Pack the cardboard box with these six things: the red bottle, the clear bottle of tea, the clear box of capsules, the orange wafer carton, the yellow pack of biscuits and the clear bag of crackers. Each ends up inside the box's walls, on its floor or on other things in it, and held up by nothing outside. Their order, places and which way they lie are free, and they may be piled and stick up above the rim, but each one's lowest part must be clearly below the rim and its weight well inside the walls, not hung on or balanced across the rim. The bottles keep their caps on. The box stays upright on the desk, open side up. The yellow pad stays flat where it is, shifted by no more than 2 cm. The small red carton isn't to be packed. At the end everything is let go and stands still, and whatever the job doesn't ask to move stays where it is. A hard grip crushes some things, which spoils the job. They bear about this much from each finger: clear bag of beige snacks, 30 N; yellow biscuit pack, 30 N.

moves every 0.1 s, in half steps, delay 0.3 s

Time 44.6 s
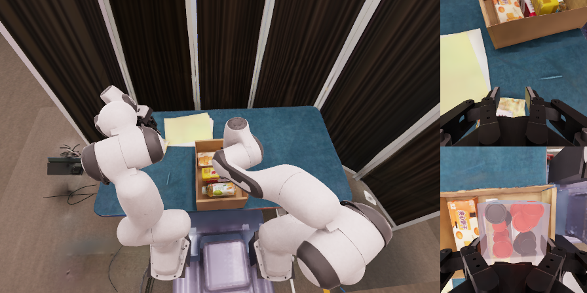C558 R513742369501600500505500400076e570637275 L421751424548587490480500402038e435641332

R496574506
R500564504
R500544504
R500534504
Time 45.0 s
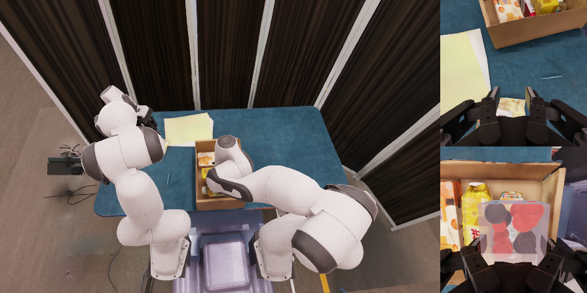C558 R509762365500600499510499400076e566635284 L421751424548587490480500402038e435641332

R500516504
R500506502
hold
hold
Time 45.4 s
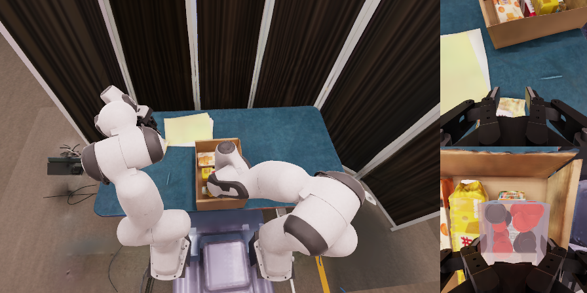C558 R509769365500600499509499400076e563634291 L421751424548587490480500402038e435641332

hold
R500500502500500500514
R500498500500500500509
R500498500500500500509
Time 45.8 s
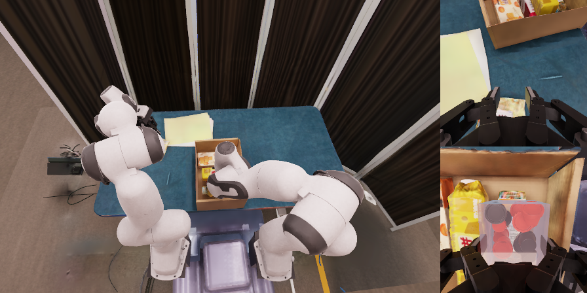C558 R509769366501600500509500400076e563634291 L421751424548587490480500402038e435641332

R500498500
hold
hold
hold
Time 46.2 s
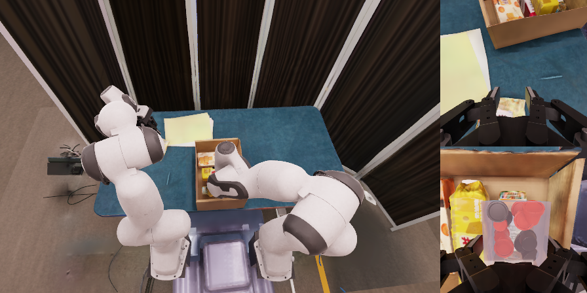C558 R509768366501600500509500400085e563634290 L421751424548587490480500402038e435641333

hold
R498476502 L481520509
R494452504 L465540518
R468428524500502502500 L440572530
R445424540500506502500 L429584539
R421446563498508502500 L425584541
R413466574498508502500 L427578539
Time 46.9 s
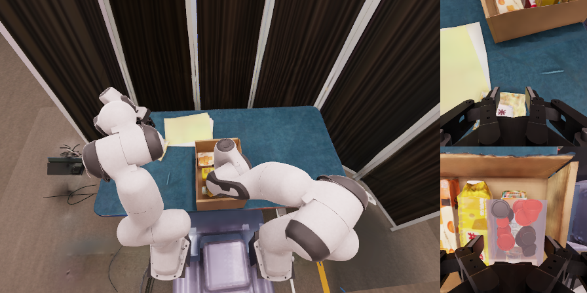C558 R506760367500600501509501400085e563634290 L414759426547588490481499402038e432645339

R404486580498510502460 L439566536
R404490580500510502460 L450560531
R404494578500510500460 L464544524
R405498576500510502465 L471532520
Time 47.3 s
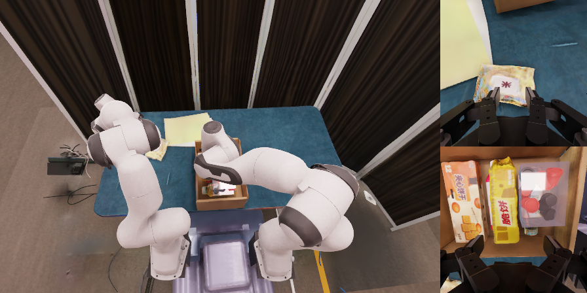C558 R489751382498600500502500400082e559635301 L399776433547588490481499402038e426657353

R404502578498510500474 L485514511
R404502580500510502483 L496504506
R404506580500508500492 L504498502
R404510580500508500500 L504498502
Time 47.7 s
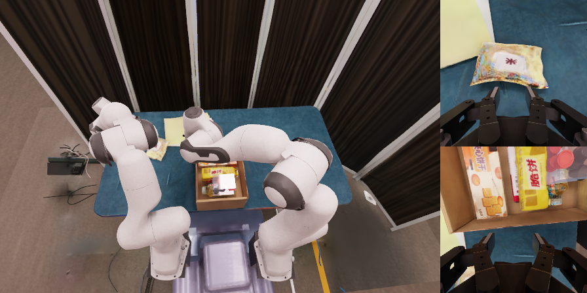C558 R469750398496600500495500400046e552640323 L392784436547588490480499402038e422664359

R406522578500510500500
R404530578500510502500
R415554570500508500500
R419568567500508500500
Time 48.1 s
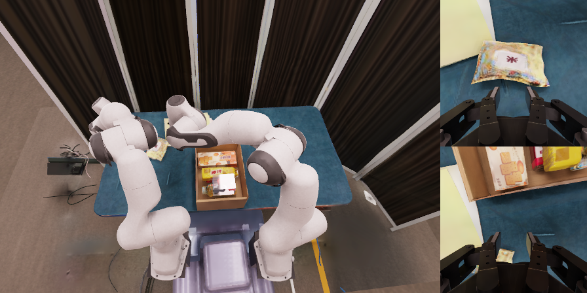C558 R449752414495600501488500401038e542653342 L393783437547588490480499402038e421665359

R438588552500506500500
R455594539
R478588523502502500500
R485576513
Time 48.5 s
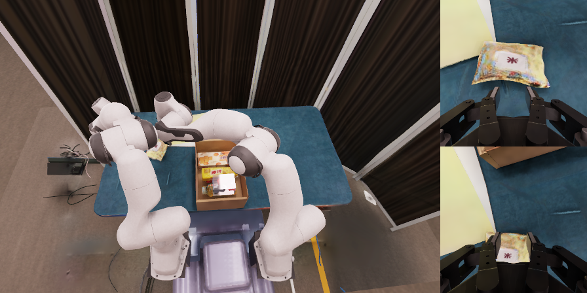C558 R433766426493600500482499402038e530670354 L393783437548587490480499402038e421665359

R494558504
R496544502
R498520502
R498506502
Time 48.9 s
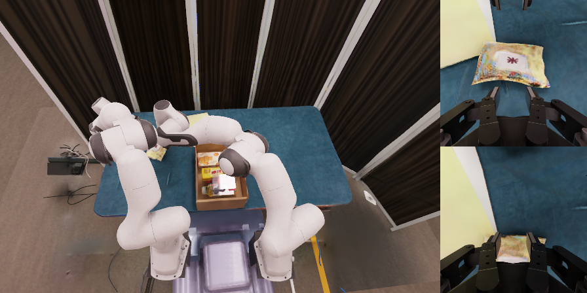C558 R430782429493600501481499402038e525682358 L393783437548587490480500402038e421665359

hold
hold
R500504498
R500504498
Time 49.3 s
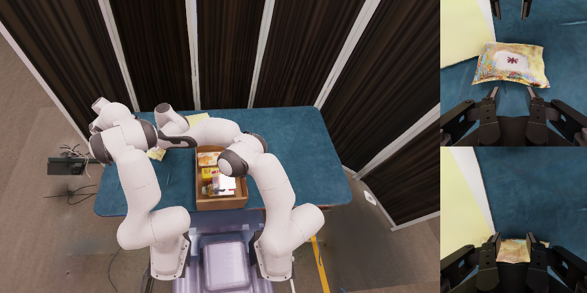C558 R430784430493600501481500402038e524684358 L393783437548587490480500402038e421665359

R500504498
hold
hold
hold
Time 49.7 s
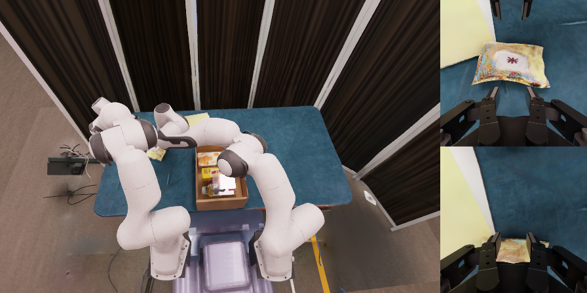C558 R430784429493600501481500402038e523684358 L393783437548587490480500402038e421665359

R490518499500504500500 L496520502500502500500
R480534499500508500500 L492538503500506500500
R480550499 L492552505
R488550501 L498548504
R498534504 L500530502
R500524504 L500522500
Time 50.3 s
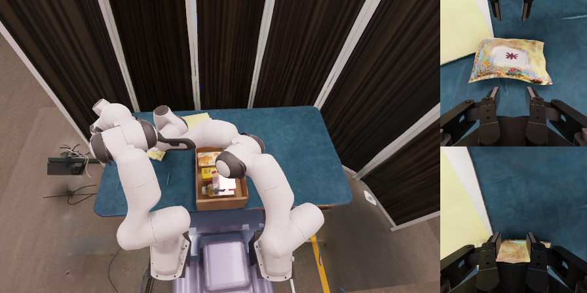C558 R427791428493600501478500402038e522688358 L392790437548587489478499402038e420668361

R498514502 L500514500
R498510502 L500510500
R496506504 L502508500
R494506502 L502506500
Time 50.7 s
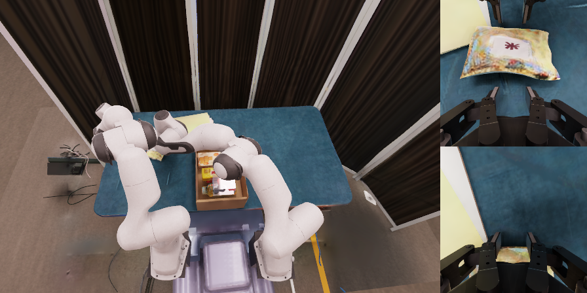C558 R427797429493600501478500403038e520692359 L392795437548587489478499402038e419672363

R490506501 L508506499
R490506503 L510506499
R488502505 L514502497
R486500505 L516500495
